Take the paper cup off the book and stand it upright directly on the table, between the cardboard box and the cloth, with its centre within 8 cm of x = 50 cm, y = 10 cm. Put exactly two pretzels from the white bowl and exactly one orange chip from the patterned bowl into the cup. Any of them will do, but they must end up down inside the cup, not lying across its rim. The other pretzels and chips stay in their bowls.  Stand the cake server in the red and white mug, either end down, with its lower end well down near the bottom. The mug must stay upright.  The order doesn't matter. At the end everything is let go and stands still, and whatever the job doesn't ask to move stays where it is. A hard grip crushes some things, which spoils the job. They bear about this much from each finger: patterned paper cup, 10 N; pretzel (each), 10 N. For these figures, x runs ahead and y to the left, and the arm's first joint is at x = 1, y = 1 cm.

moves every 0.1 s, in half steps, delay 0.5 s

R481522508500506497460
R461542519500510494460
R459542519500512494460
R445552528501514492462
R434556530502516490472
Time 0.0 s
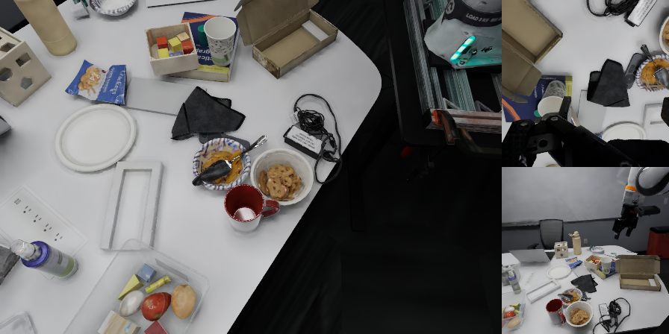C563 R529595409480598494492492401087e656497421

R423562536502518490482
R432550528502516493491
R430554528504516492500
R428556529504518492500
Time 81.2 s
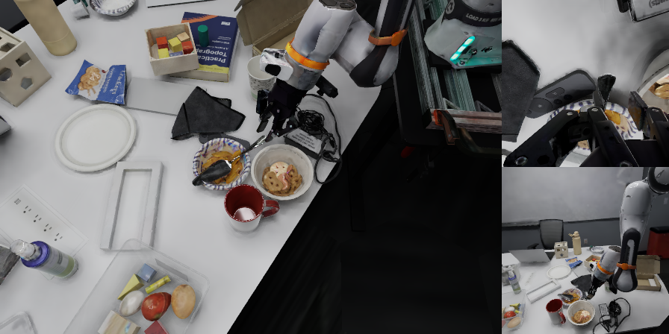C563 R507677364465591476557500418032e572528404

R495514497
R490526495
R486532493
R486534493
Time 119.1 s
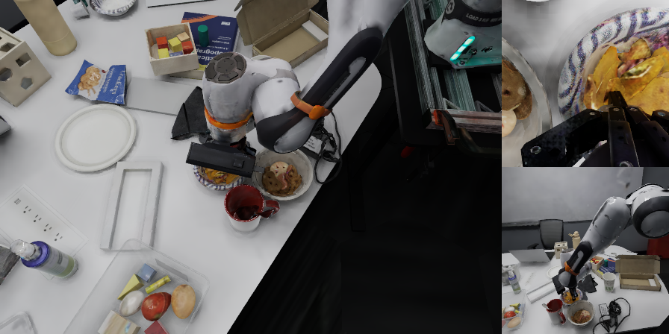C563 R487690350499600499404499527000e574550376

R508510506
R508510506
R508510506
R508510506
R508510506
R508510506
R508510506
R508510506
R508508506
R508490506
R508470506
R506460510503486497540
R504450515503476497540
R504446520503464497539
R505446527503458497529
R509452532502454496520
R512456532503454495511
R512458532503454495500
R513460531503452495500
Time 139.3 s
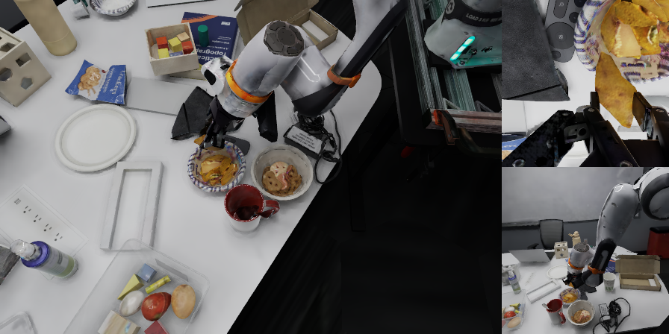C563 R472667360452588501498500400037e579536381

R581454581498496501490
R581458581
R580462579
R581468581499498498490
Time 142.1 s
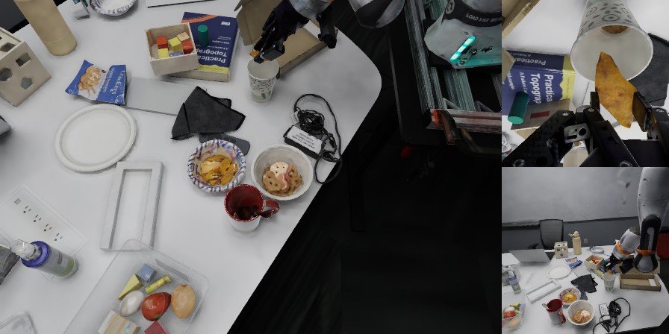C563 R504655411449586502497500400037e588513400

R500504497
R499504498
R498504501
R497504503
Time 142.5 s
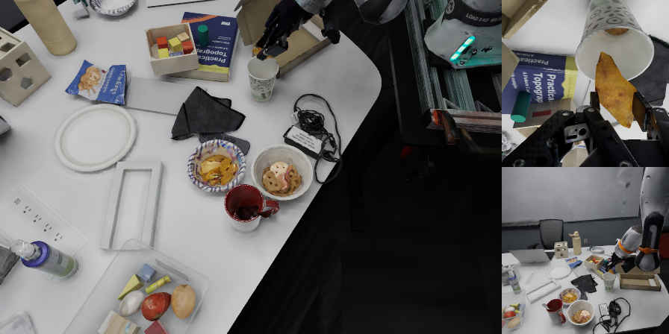C563 R506653412449586501498500400037e589512402

R497504503
R497504503
R497504503
R497504503
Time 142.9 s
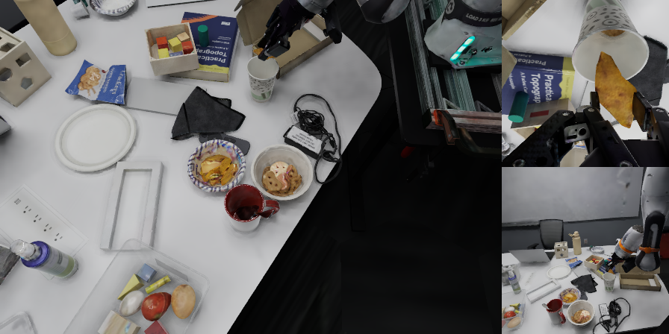C563 R506653411449586500499499400037e589511403

R498504501
R498504501
R498504501
R498504501
R497504500
R497502500
R497500500
R497500500
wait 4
R499516498
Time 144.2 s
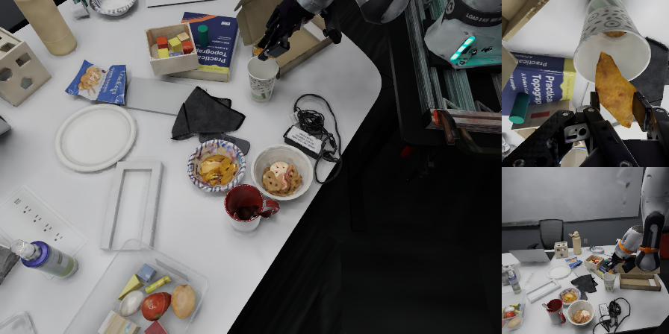C563 R506653411449586501498500400037e589512402

R497532500
R496546498
R493552501
R490540501
R490536501
R492532499497500505490
R492528499497500505490
R493522498497500505490
R493518498497500505490
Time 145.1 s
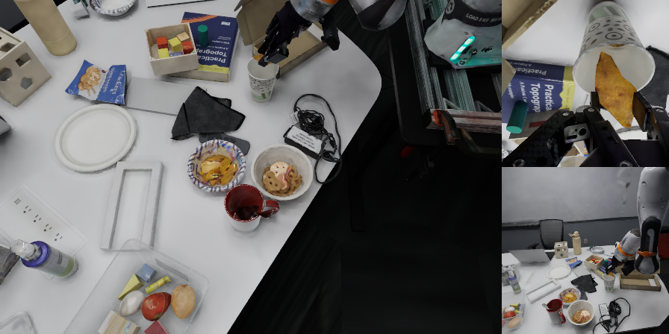C563 R506659411451587502499501400037e585516400

R493516498497500505490e477514517
R494514500497500505490
R494514502497498505490
R495512504497498505490
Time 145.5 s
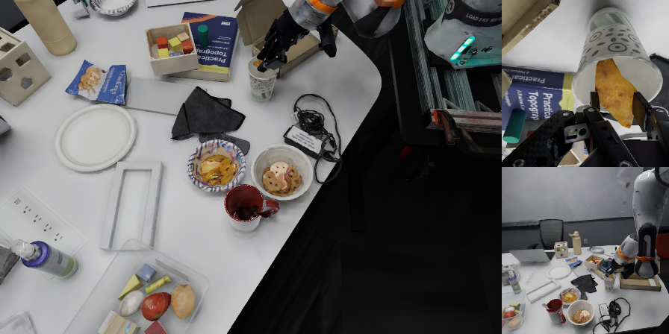C563 R506664411450587502499502400037e581520398

R494506505500496506490
R493500504500496506490
R494496502500496506490
R496494501498496507490
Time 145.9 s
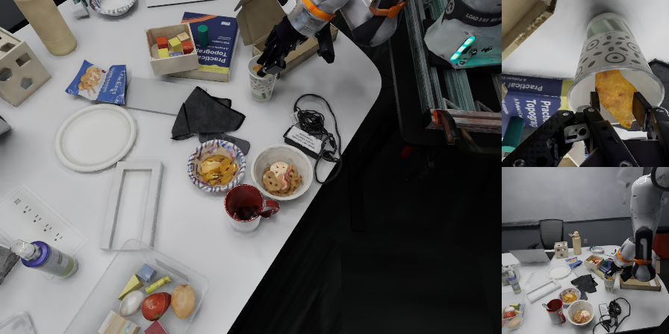C563 R506668411451587502497501400037e578523399

R497492503500496506514
R495492504500496506510e499502498
R498492504500498506510e500500500
R501496502
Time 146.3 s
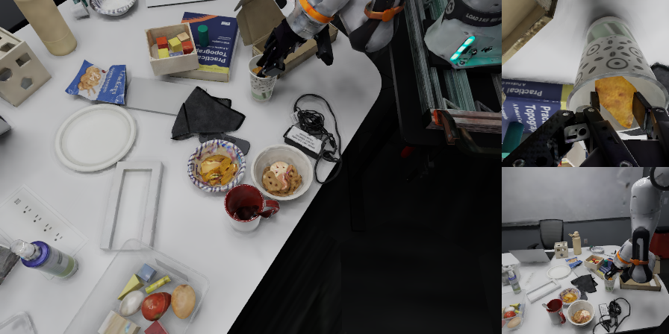C563 R506670411451587502497500400037e576523403

hold
R504500502
hold
hold
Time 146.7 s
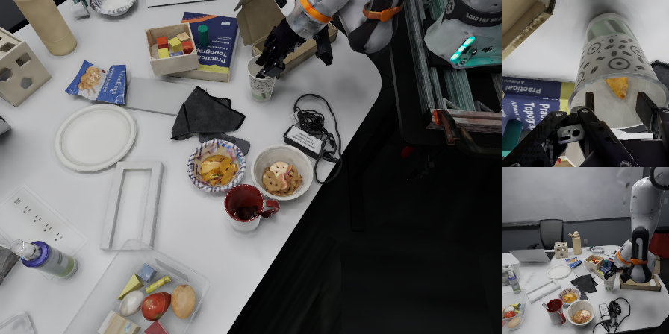C563 R505669411450586501498500400047e575523404

hold
R499496498
R497496497
R499496498
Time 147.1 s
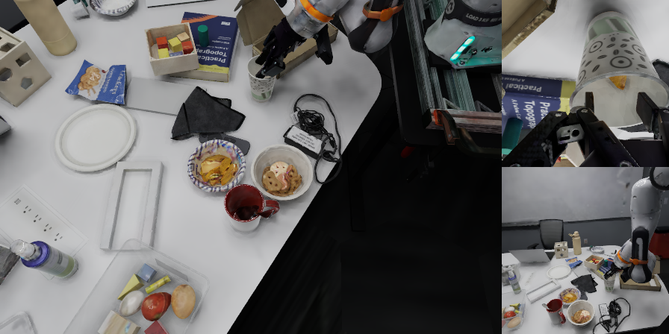C563 R505669411450586501499500400047e575523404

R499496498
R499496498
R497496500
R499496498
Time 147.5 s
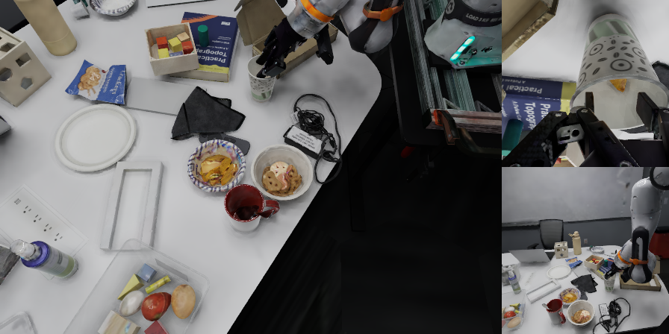C563 R505669411450586501498500400047e575524405

R499496498
R500496500
hold
hold
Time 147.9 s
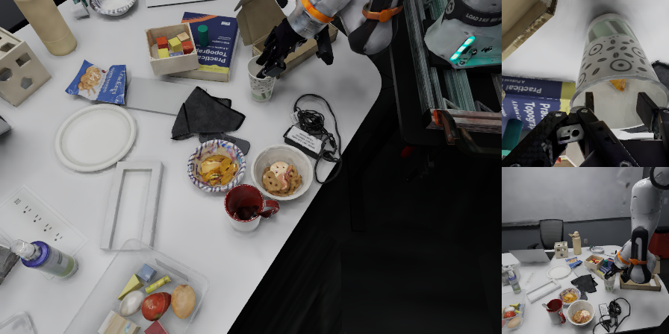C563 R505669411449586501498500400047e575524405

hold
R504502502
R506504500
R506506500
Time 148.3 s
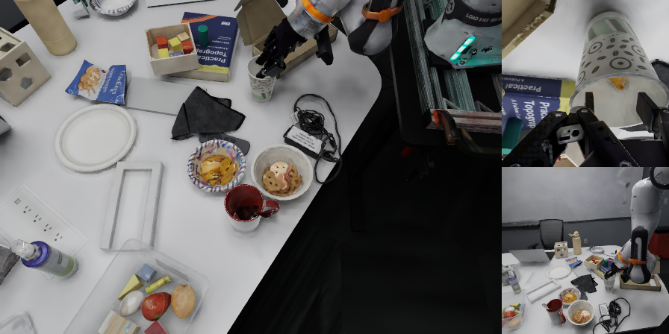C563 R505669411449586501499500400047e575524406

R506506500
R504504502
R504504502
hold
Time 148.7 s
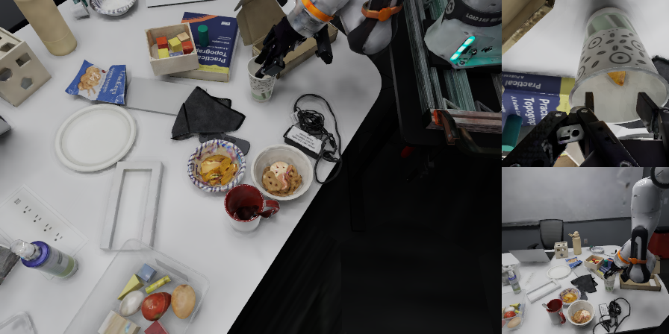C563 R504668411448586501499500400047e575523406

hold
hold
hold
R503472500
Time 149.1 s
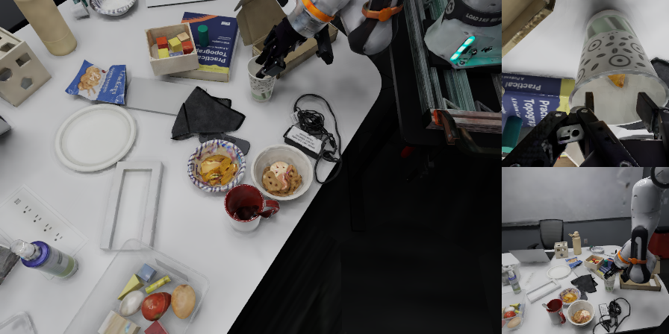C563 R505669411449586501499500400047e575523407

R504442499500500500500
R500416497500500487540
R498396494501500473540
R490398495499500462536
R485404494499500456527
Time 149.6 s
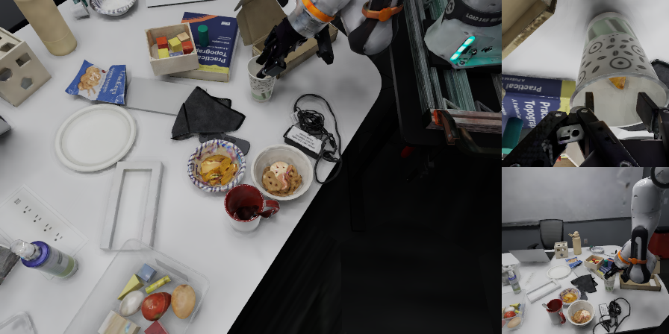C563 R505669411449586501498500400047e577521407

R479418494498498454518
R475434498500498453509
R473454499500498460500
R470470499500500466500
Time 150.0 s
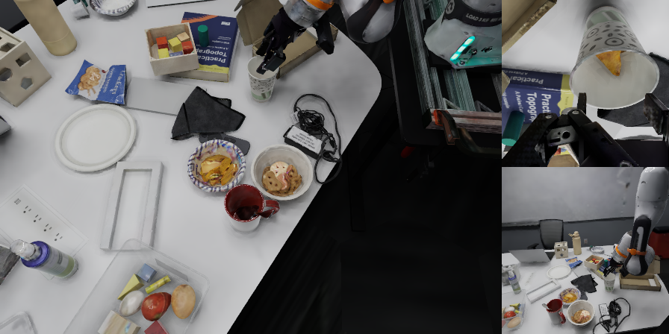C563 R505661411457590501498500400064e583514410

R475490495500502479500
R479504497501502489500
R482514497
R486518499
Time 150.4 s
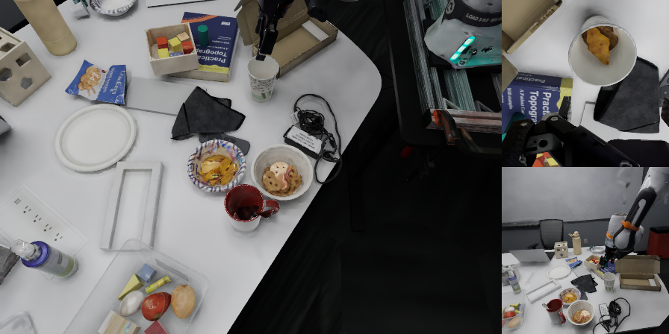C563 R504648410480598500499500400087e596504417

R484518500
R483516501
R484514500
R487510500
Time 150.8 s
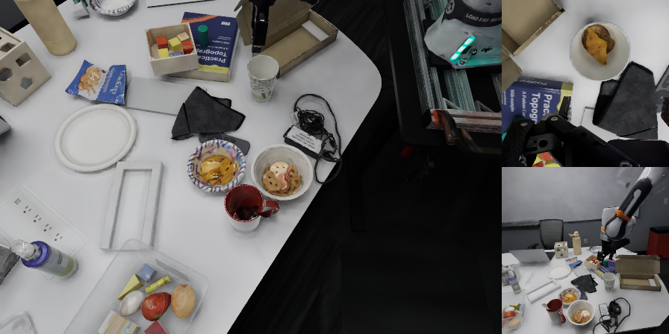C563 R502643409491600500499500400087e597503419

R493506501
hold
hold
R501496502
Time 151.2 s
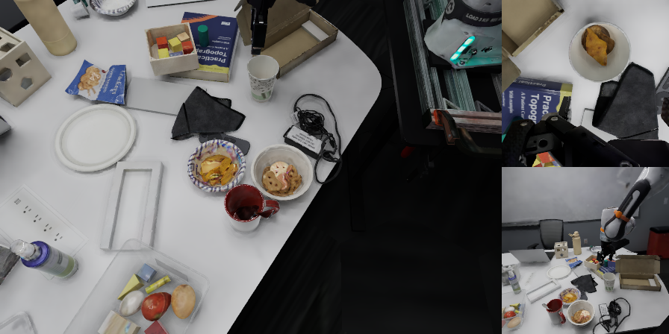C563 R502644409492600500499500400087e596504418

R501496502
R503496503
R503496503
R504496502
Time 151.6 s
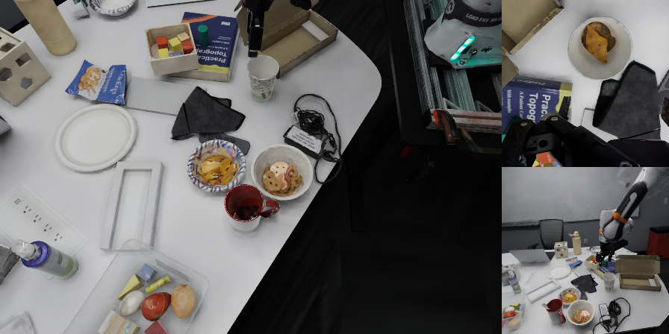C563 R500646409492600500499500400087e594505418

R503496500
R503496500
R503496500
R503496500
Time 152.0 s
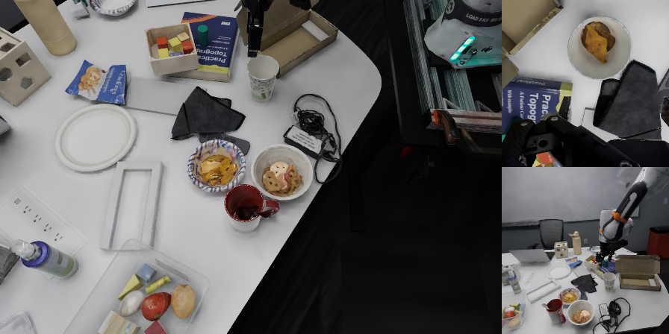C563 R500646409492600500498500400087e594505418

R503496500
R503498500
R506498500
R506500500
R506500500
R504500499
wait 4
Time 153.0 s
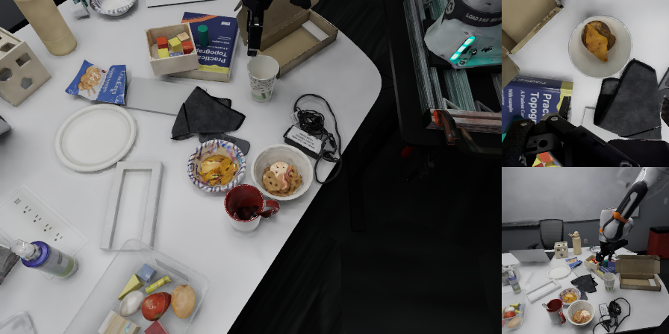C563 R500645409492600500498500400087e594505418

hold
hold
hold
hold
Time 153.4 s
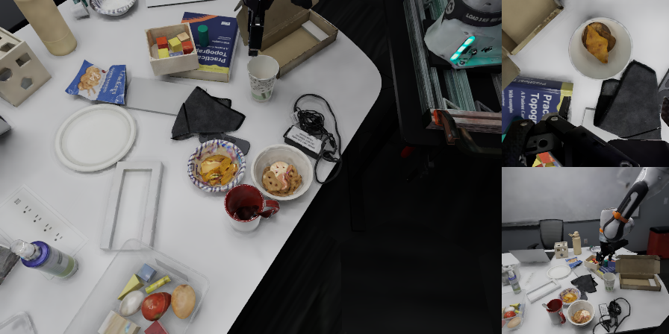C563 R501645409492600500498500400087e594505418

hold
hold
hold
hold
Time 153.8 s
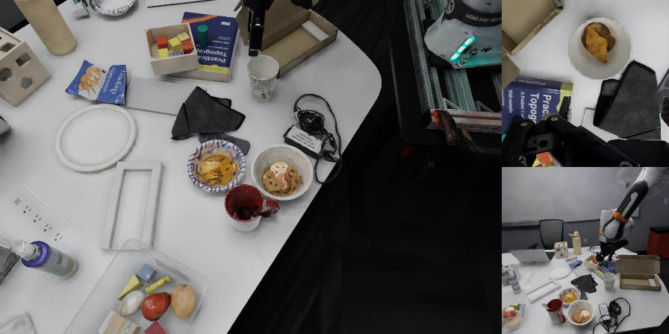C563 R501645409492600501498500400087e594505418

hold
hold
hold
hold
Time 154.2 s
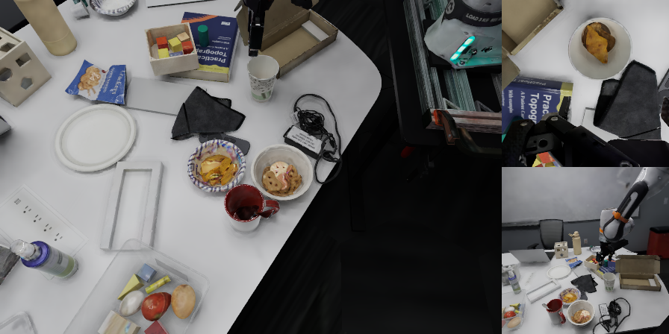C563 R501645409492600501498500400087e594505418

done
